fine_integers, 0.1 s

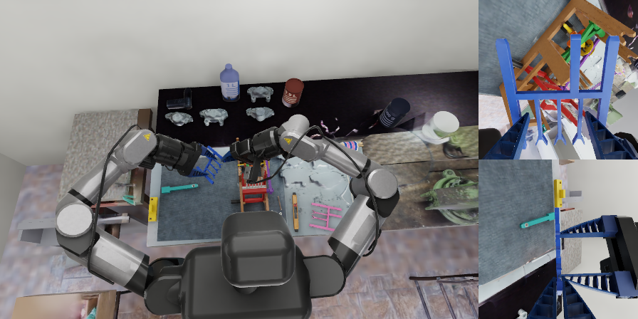R 389 44 269, 1 76 -65, 1 65 76, 6. L 380 100 239, -2 -65 -76, 70 -55 45, 59. Camera 21 -1 1133, 39 -1 -92, -6 -100 -2
38908,4414,26929,189,28463,13183,586,37999,9983,23858,22886,9324,-3632,5880

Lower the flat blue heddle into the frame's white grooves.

38908,4413,26924,194,28463,13191,0,38142,11687,25919,22843,9320,-3580,5931
